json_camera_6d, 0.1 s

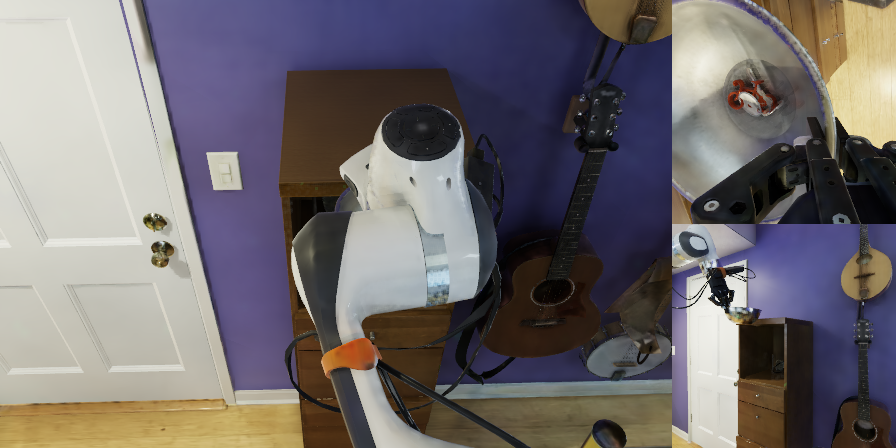R 84 53 795, 3 40 92, -14 91 -39, 10. Camera 1199, 0 -74 -68
{"arm": {"position": [0.084, 0.053, 0.795], "rotation": [0.990, 0.114, -0.080, -0.137, 0.910, -0.390], "gripper": 0.010}}

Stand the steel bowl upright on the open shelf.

{"arm": {"position": [0.088, 0.091, 0.827], "rotation": [0.996, 0.063, -0.060, -0.081, 0.927, -0.367], "gripper": 0.000}}
